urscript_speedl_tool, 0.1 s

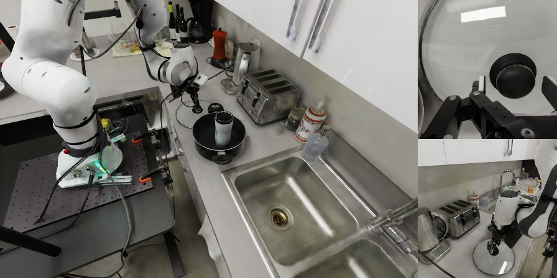R -65 676 838, 13 99 4, -26 -1 97, 68. Camera 733, 0 75 66, 100 0 0

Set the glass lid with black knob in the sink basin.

speedl(in_tool([0.000, 0.000, 0.000, 0.00, 0.00, 0.00]), a=5)
rq_move(55)
